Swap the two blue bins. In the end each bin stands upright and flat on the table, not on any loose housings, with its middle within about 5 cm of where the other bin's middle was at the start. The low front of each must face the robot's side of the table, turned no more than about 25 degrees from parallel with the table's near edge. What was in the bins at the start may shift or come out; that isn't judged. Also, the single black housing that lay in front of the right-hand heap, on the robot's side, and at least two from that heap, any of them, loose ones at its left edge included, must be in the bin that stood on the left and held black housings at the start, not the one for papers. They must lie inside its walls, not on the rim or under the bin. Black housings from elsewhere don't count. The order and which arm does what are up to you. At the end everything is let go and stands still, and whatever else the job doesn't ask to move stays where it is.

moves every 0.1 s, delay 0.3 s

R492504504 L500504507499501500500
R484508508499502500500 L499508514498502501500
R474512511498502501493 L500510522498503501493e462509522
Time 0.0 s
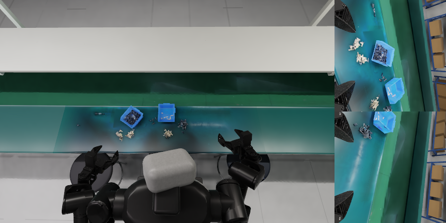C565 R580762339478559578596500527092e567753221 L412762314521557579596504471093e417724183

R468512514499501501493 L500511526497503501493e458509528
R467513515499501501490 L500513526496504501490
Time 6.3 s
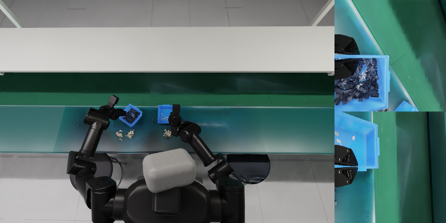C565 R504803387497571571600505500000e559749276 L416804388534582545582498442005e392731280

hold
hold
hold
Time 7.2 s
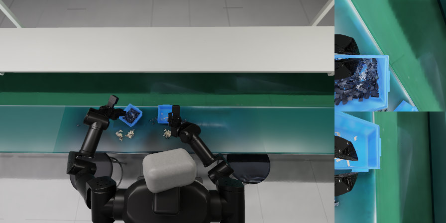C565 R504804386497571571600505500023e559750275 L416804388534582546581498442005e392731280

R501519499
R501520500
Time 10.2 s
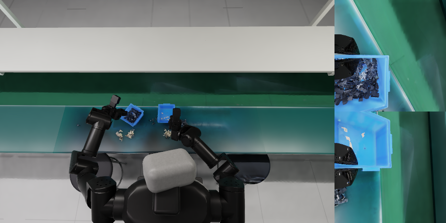C565 R505803379498570571600505498005e567749273 L419805389530583547585499447005e395733281

R502501463 L537496512500492499497
R502501463 L537495513501492498497
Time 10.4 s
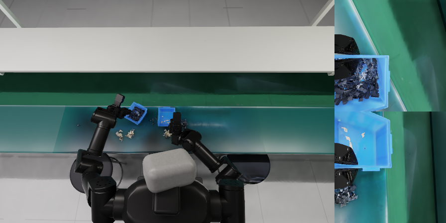C565 R505803372498570571600505498005e569751269 L425804391527583549588499453005e400736282

R502501465 L538495511501492498497
R502501467 L537496507500491499497
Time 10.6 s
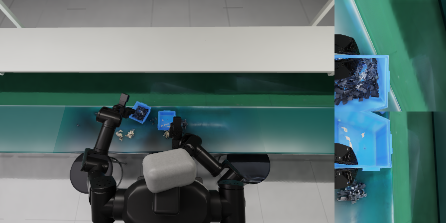C565 R505803367497571571600505498005e571751265 L430805392525583550590499457005e405738284

R502501473 L538496504501492499497
R502501477500499500496 L539496502501492498497
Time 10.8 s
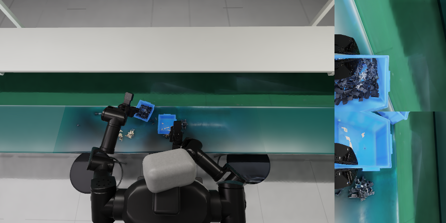C565 R506803358497571571600505498005e574752259 L439804394521583552593499464005e414741286

R502500482 L538499496500492498497
R502501484 L538500493500492499497e532508495
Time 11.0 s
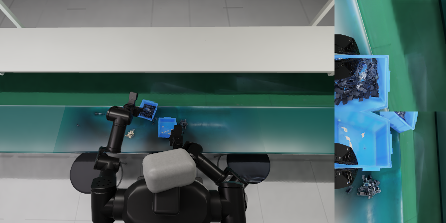C565 R506803352497571571600505499005e576752255 L445804395517583553596499470005e421743287

R501501487 L537500491500492499497e529507493
R501501489e500501488 L536500490500492499497
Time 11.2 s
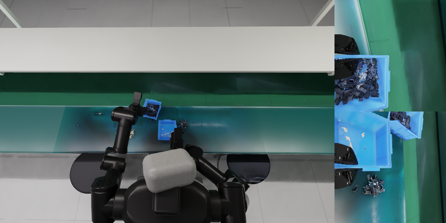C565 R506803348497570571600505499005e577752253 L452803395514583555597499476005e429745286

R501500491e499502490 L537500490500492499497
R500500493 L537500490500492499497
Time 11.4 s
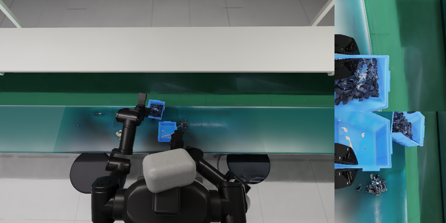C565 R506803346497570571600505499005e578752251 L459803393510582556598499483005e435746285

R500499495 L529506490500494500497
R500499496 L526513490500495500497
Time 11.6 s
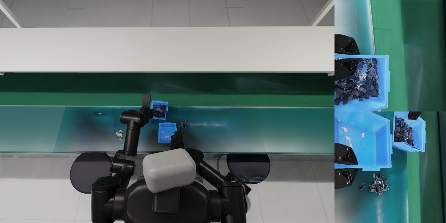C565 R507803344497570571600505500005e579752249 L466803391507582556599499489005e440747283

R501500495 L516519493
R501500495 L509522496
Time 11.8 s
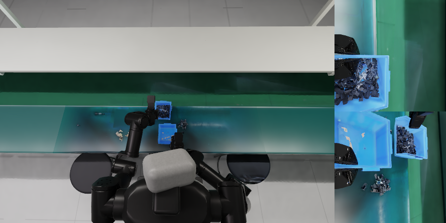C565 R506803342497571571600505500005e578753248 L472803389504582557600498495005e441748282

R501500495 L502518499e486498503
R500500496 L501513499e483497505
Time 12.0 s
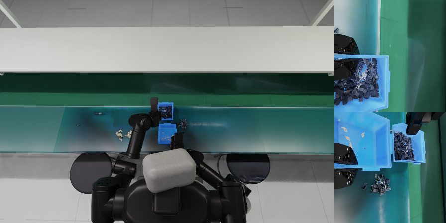C565 R506803342497570571600505499005e579753247 L476806388502582557600498499005e441749281

R500500497 L497505501500501502525
L500500501500501501525
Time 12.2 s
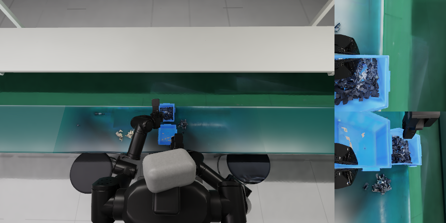C565 R506803341497571571600505499005e579752247 L477810387503582557600497499005e441749280

L501500500500500500520
L501500500500500500508
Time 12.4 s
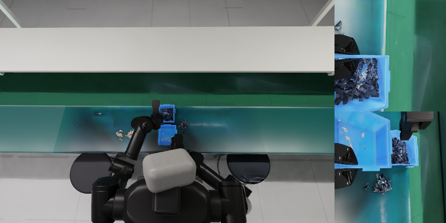C565 R506803340497570571600505499005e579752246 L477812387503582557600497499006e438748281

hold
hold
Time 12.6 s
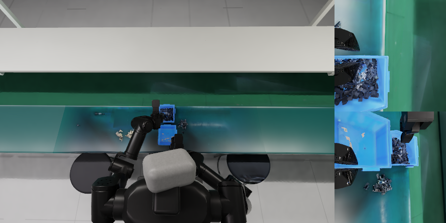C565 R506803340497570571600505499005e579752246 L477812387502582557600498499023e437748281

hold
hold
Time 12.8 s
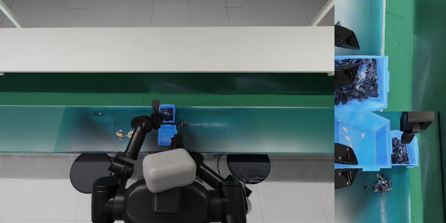C565 R506803340497571571600505499005e579752246 L477812387502582557600498499028e437748281

L501491495
L501482491
L502474489
L501470488e490502496
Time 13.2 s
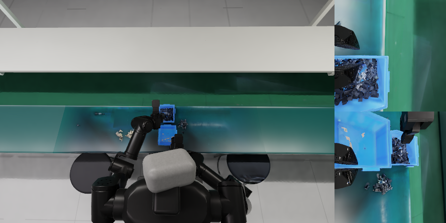C565 R506803340497571571600505499005e579752246 L477812387502582557600498499028e437748281

L501468487e488501497
L497469488
